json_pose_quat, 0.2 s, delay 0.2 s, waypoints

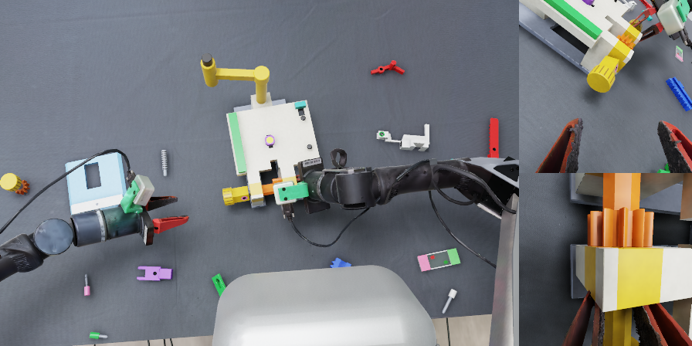R 394 -66 71, 30 33 -90, 94 8 34, 18. L 349 194 137, 19 -87 -45, -78 -41 46, 55. Camera 169 47 1035, 26 -3 -97, -10 -99 0
{"right": {"position": [0.394, -0.066, 0.071], "rotation": [0.005, 0.637, 0.736, 0.229], "gripper": 0.018}, "left": {"position": [0.349, 0.194, 0.137], "rotation": [0.427, 0.783, -0.334, 0.306], "gripper": 0.055}}

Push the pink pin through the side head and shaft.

{"right": {"position": [0.395, -0.068, 0.070], "rotation": [0.002, 0.639, 0.737, 0.222], "gripper": 0.015}, "left": {"position": [0.336, 0.209, 0.102], "rotation": [0.391, 0.811, -0.258, 0.351]}}
